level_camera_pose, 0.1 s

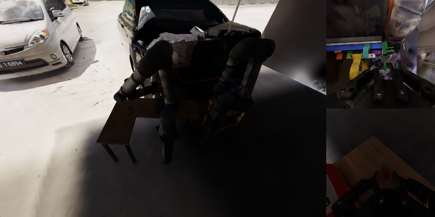R 835 928 978, 48 86 -20, -37 -1 -93, 52. L -29 646 927, 88 -3 48, -1 -100 -5, 33. Camera 1448, 0 71 70, 100 0 0
R709732495548586480463499407052 L493661482588497548499400495033

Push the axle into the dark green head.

R709732495548586480463499407048
